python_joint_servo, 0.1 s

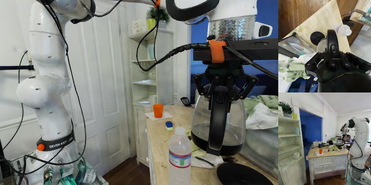R joints -38 8 -29 -108 17 114 -87, 520 281 259, -7 16 -98, -97 -23 3, 40. Camera 615 -129 385, -69 70 -21, 72 69 -5
arm.servo_j([-0.660, 0.144, -0.515, -1.885, 0.292, 1.989, -1.512])
arm.gripper.move(0.040)

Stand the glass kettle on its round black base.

arm.servo_j([-0.691, 0.173, -0.519, -1.806, 0.344, 1.955, -1.574])
arm.gripper.move(0.000)
